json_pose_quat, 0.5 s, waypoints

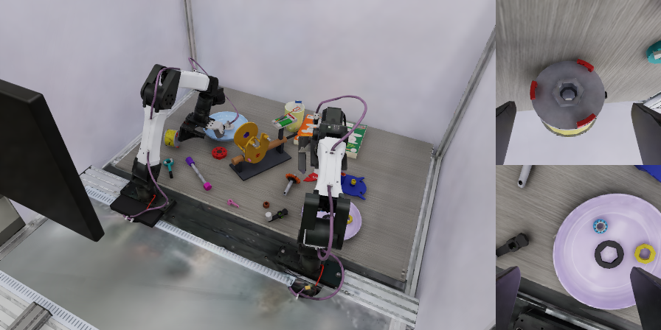R 211 -233 207, 52 25 -82, 43 -90 0, 87. L 308 339 69, -24 22 -95, -95 -26 18, 87. Camera -623 -412 1006, 65 33 -69, 45 -89 0
{"right": {"position": [0.211, -0.233, 0.207], "rotation": [0.067, -0.931, -0.210, -0.292], "gripper": 0.087}, "left": {"position": [0.308, 0.339, 0.069], "rotation": [0.011, -0.777, 0.608, 0.165], "gripper": 0.087}}

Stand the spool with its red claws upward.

{"right": {"rotation": [0.067, -0.930, -0.210, -0.293]}, "left": {"position": [0.308, 0.365, 0.076], "rotation": [0.016, -0.770, 0.619, 0.152]}}
